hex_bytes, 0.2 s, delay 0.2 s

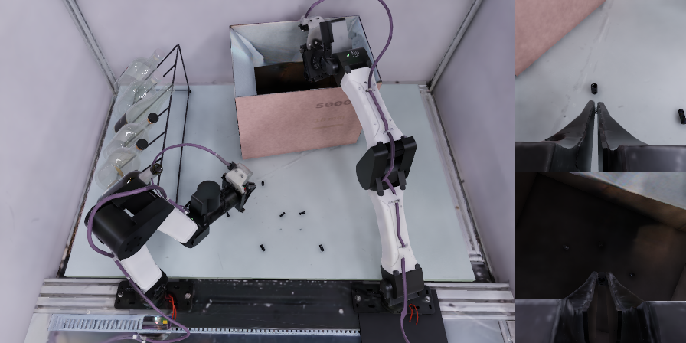R 126 739 772, -35 61 71, 90 0 44, 8. L -39 890 481, 67 23 71, 72 1 -69, 3. Camera 954, -2 86 51, 100 3 0

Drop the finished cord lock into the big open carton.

7E37E98137F97F5808F6D7DB801800814806808FFF
